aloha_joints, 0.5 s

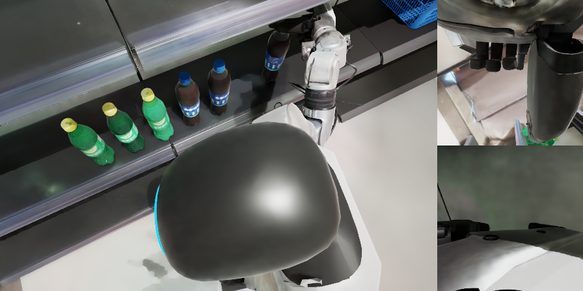R joints 7 -14 -124 -27 1 69 24, -142 -525 283, 60 -78 -15, -79 -61 -3, 62, tips -47 64 198, -47 142 205, -40 77 130, -64 82 125, -80 90 121. L joints -8 25 -13 9 0 -22 46, 310 195 156, 84 -52 -15, 54 81 24, 104, tips 6 43 197, 11 170 209, 21 89 128, 40 92 130, 61 100 128. Camera 114 28 785, -6 -38 -92, -99 14 0
[-0.139, 0.429, -0.229, 0.150, 0.007, -0.376, 0.802, 1.00, 0.006, 0.043, 0.197, 0.011, 0.170, 0.209, 0.021, 0.089, 0.128, 0.040, 0.092, 0.130, 0.061, 0.100, 0.128, 0.127, -0.237, -2.171, -0.466, 0.011, 1.203, 0.427, 0.59, -0.047, 0.064, 0.198, -0.047, 0.142, 0.205, -0.040, 0.077, 0.130, -0.064, 0.082, 0.125, -0.080, 0.090, 0.121]

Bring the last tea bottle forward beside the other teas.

[-0.139, 0.429, -0.229, 0.150, 0.007, -0.376, 0.802, 1.00, 0.006, 0.043, 0.197, 0.011, 0.170, 0.209, 0.021, 0.089, 0.128, 0.040, 0.092, 0.130, 0.061, 0.100, 0.128, 0.103, -0.235, -2.154, -0.419, -0.018, 1.148, 0.394, 0.65, -0.046, 0.065, 0.198, -0.047, 0.141, 0.205, -0.040, 0.077, 0.130, -0.064, 0.082, 0.125, -0.080, 0.090, 0.121]
